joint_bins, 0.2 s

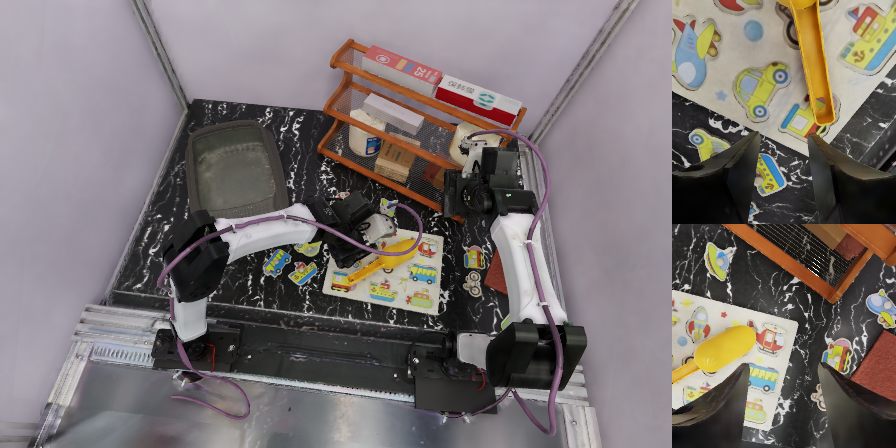R joints 0 73 68 -45 -6 -6, 320 -289 213, 63 11 -77, 15 -99 -2, 53. L joints -56 109 82 -40 6 10, 230 -43 88, 15 -38 -91, -92 -39 1, 40. Camera -165 -34 975, 48 3 -88, 6 -100 1

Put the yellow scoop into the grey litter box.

128 128 128 128 128 128 156 118 160 178 111 119 105 146
